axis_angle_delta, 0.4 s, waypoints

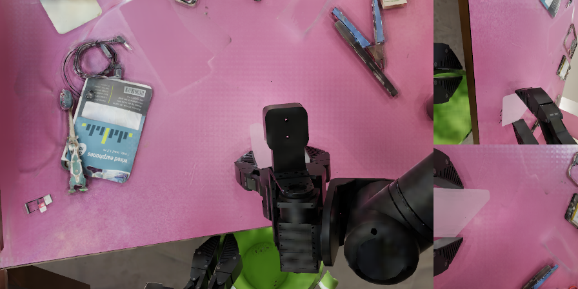R 377 -79 18, 50 -3 -86, -6 -100 0, 71. L 274 16 -42, 73 -43 -52, -32 -90 29, 9. Camera 158 48 1026, 24 -4 -97, -17 -99 0

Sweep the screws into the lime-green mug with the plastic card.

right position: -4.3 0.2 -0.3; rotation: -0.41 0.85 0.34 0.6; gripper: 6.0
left position: 0.0 0.0 0.0; gripper: 0.0
